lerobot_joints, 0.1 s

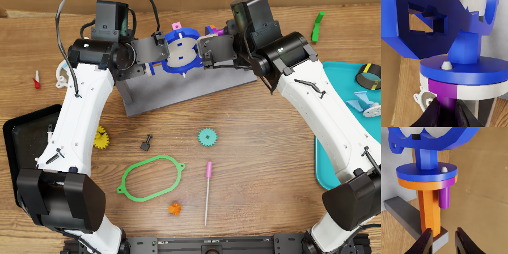R joints 25 105 104 -46 7 -82, 468 -51 278, 68 17 -71, 68 20 71, 21. L joints -7 103 96 -51 0 69, 456 186 229, 53 -9 -84, -83 -23 -50, 14. Camera 30 42 908, 33 2 -94, -2 -100 -2
{"right_j1.pos": 25.2, "right_j2.pos": 105.1, "right_j3.pos": 103.6, "right_j4.pos": -45.7, "right_j5.pos": 7.4, "right_j6.pos": -82.0, "right_grip.pos": 23, "left_j1.pos": -7.4, "left_j2.pos": 102.9, "left_j3.pos": 96.0, "left_j4.pos": -51.1, "left_j5.pos": 0.4, "left_j6.pos": 68.9, "left_grip.pos": 15}

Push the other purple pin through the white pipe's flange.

{"right_j1.pos": 25.2, "right_j2.pos": 105.1, "right_j3.pos": 103.6, "right_j4.pos": -45.7, "right_j5.pos": 7.4, "right_j6.pos": -82.0, "right_grip.pos": 22, "left_j1.pos": -7.8, "left_j2.pos": 103.0, "left_j3.pos": 96.2, "left_j4.pos": -50.7, "left_j5.pos": 2.7, "left_j6.pos": 68.8, "left_grip.pos": 1}
